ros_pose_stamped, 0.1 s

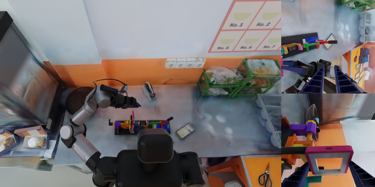R 330 73 151, 52 85 3, -1 -3 100, 74. L 377 33 395, 16 -71 -69, -13 -71 70, 21. Camera -100 49 1320, 53 -3 -85, -5 -100 1
right_pose: {position: {x: 0.3295, y: 0.0728, z: 0.1507}, orientation: {x: 0.191, y: 0.670, z: 0.692, w: 0.190}}
right_gripper: {position: 0.0740}
left_pose: {position: {x: 0.3770, y: 0.0327, z: 0.3946}, orientation: {x: 0.918, y: -0.026, z: 0.101, w: 0.383}}
left_gripper: {position: 0.0210}

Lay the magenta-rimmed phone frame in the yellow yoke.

right_pose: {position: {x: 0.3294, y: 0.0727, z: 0.1436}, orientation: {x: 0.192, y: 0.670, z: 0.692, w: 0.189}}
right_gripper: {position: 0.0335}
left_pose: {position: {x: 0.3771, y: 0.0329, z: 0.3947}, orientation: {x: 0.918, y: -0.026, z: 0.101, w: 0.383}}
left_gripper: {position: 0.0216}
